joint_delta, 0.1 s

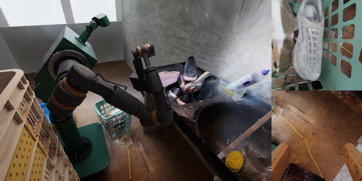R joints 3 83 -144 126 -140 132 43, 364 -249 32, 29 1 -96, 54 -83 15, 43. L joints -93 -97 131 -115 39 61 -56, 227 237 -368, 39 -11 -91, 31 -92 24, 72. Camera 65 -802 499, 31 76 -57, 93 -38 0

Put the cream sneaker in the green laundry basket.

R500500500500500500500501 L516488515453506534529500
